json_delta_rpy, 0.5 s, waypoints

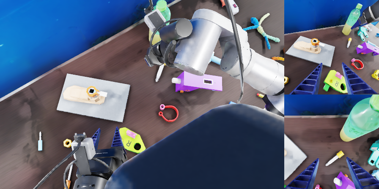R 421 -227 131, 50 3 -87, 5 -100 0, 66. L 285 22 158, 71 -53 -45, -48 -84 25, 48. Camera 136 6 878, 25 -15 -96, -52 -85 0

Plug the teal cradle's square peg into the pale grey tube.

{"right": {"position": {"x": 4.7, "y": -179.9, "z": -55.4}, "rotation": {"roll": -0.5, "pitch": 0.1, "yaw": -34.5}, "grip": 0.65}, "left": {"position": {"x": -0.1, "y": -0.1, "z": -0.2}, "grip": 0.48}}
